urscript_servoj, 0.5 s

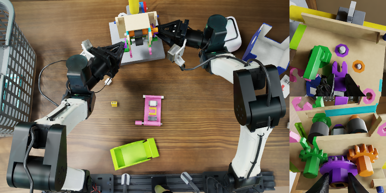R joints 10 126 73 46 -64 -91, 490 -15 183, 29 96 -5, 9 2 100, 23. L joints -7 95 38 44 31 -95, 430 113 189, 78 -60 -17, 25 4 97, 11. Camera 44 41 903, 29 0 -96, -2 -100 0
servoj([0.1707, 2.1924, 1.2801, 0.8023, -1.1145, -1.5903]) # right
rq_move(200) # right
servoj([-0.1174, 1.6608, 0.6630, 0.7765, 0.5359, -1.6549]) # left
rq_move(227) # left

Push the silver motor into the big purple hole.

servoj([0.1848, 2.1653, 1.3415, 0.5536, -1.1071, -1.5906]) # right
rq_move(255) # right
rq_move(255) # left
